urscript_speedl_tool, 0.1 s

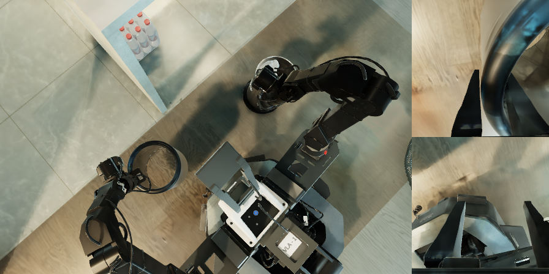R 227 895 272, -5 99 15, 94 0 34, 51. L -277 968 -14, -8 99 13, 85 0 53, 19. Camera 1405, 0 99 15, 100 0 0

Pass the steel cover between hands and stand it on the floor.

speedl(in_tool([0.085, 0.091, 0.074, -0.03, 0.09, 0.10]), a=5) # right
rq_move(123) # right
speedl(in_tool([0.006, -0.136, 0.043, 0.04, -0.01, -0.19]), a=5) # left
rq_move(255) # left
